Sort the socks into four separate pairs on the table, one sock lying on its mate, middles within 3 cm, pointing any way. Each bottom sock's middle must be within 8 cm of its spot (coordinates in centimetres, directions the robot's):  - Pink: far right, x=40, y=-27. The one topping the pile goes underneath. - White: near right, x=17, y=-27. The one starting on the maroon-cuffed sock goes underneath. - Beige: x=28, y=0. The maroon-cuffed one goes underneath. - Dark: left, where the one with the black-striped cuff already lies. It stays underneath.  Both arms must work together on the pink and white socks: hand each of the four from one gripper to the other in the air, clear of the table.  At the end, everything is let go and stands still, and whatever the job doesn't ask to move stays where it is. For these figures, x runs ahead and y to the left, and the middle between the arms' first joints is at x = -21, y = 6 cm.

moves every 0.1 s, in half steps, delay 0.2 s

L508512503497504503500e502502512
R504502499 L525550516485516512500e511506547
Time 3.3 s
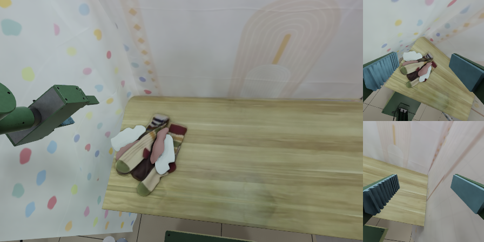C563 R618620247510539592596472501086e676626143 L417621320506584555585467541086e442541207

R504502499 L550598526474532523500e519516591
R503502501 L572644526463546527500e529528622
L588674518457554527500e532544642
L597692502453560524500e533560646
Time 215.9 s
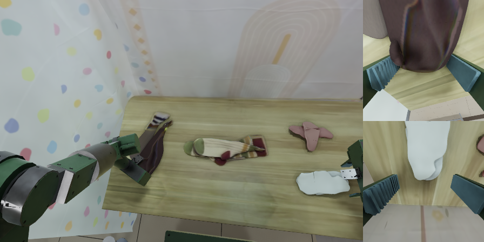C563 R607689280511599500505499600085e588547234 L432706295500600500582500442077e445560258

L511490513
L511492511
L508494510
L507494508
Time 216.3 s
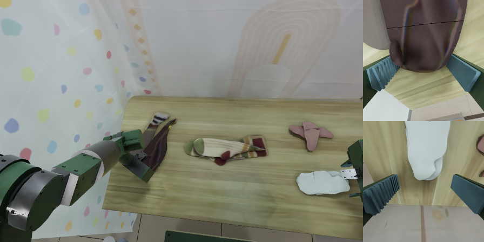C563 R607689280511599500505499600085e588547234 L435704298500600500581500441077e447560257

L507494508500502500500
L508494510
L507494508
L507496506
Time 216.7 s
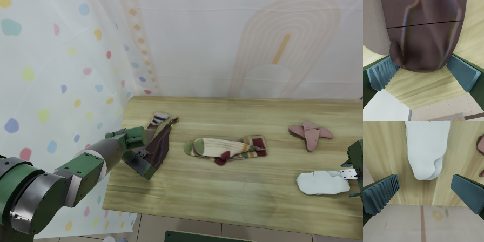C563 R607689280511599500505499600085e588547234 L437703299500600500580500440077e448560256

L506496504
L504496505500502500500
L505496507
L504496505
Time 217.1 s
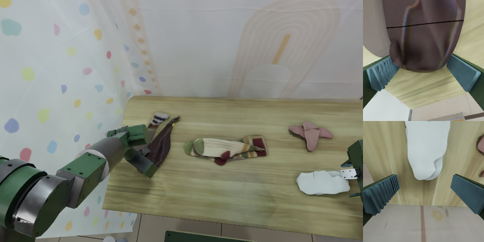C563 R607689280511599500505499600085e588547234 L438702300500600500580500440077e448560256

L503496503
L504498505
L504498505
L504496505
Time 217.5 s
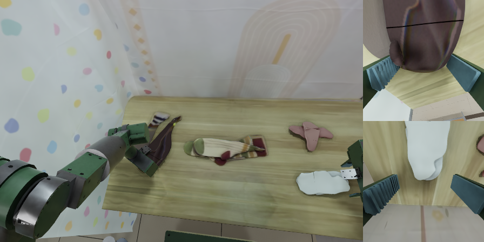C563 R607689280511599500505499600085e588547234 L439702302501600500580500439077e449560256

L503496503500502500500
L503498503
L504498505
L504496505
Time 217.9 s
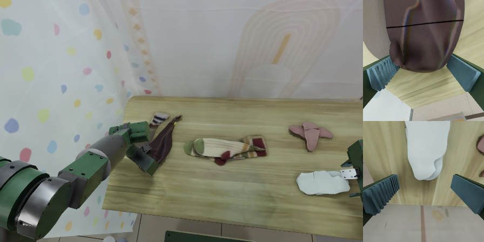C563 R607689280511599500505499600085e588547234 L440701302501600500579500439077e449560255

L503498503
hold
hold
hold
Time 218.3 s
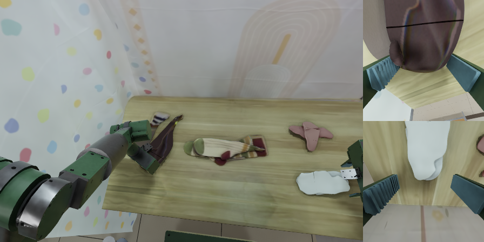C563 R607689280511599500505499600085e588547234 L440701303501600500579500439077e449560255

hold
L503492514500504500500e500500500
L511472547501510497500e498502505
L518446587504520494500e495504510
L521420614505528492500e492506514
L521400623505532492500e490508519
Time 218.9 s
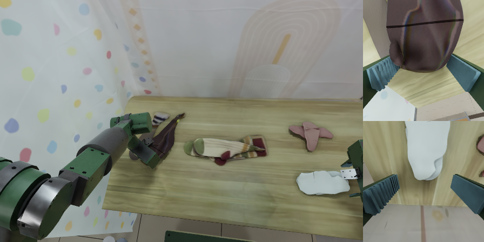C563 R607689280511599500505499600085e588547234 L443694313502600502573500432077e449561256

L517390613506534493500e490508519
L511392592506532498500e491506516
L508410567504526500500e492506512
L503444537502516499500e495504508
